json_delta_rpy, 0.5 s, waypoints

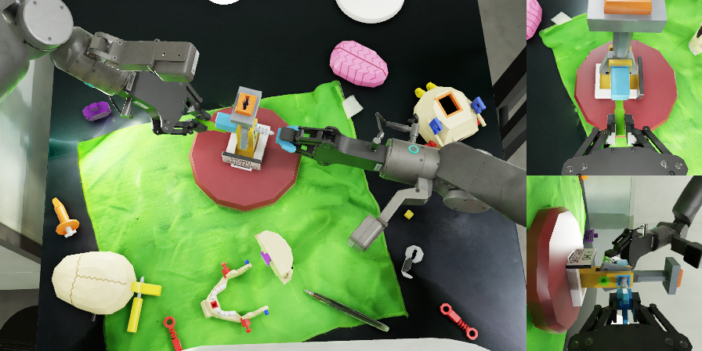R 415 -22 94, 26 96 0, -1 0 100, 17. L 450 100 75, -18 -69 -70, -97 26 0, 11. Camera 105 19 891, 30 -1 -95, -3 -100 0

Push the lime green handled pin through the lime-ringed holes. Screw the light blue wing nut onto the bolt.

{"right": {"position": {"x": -0.1, "y": -0.1, "z": -0.2}, "rotation": {"roll": -0.1, "pitch": 0.0, "yaw": 0.0}, "grip": 0.00}, "left": {"position": {"x": -2.4, "y": -8.3, "z": -0.1}, "rotation": {"roll": 0.1, "pitch": 0.0, "yaw": -0.1}, "grip": 0.00}}
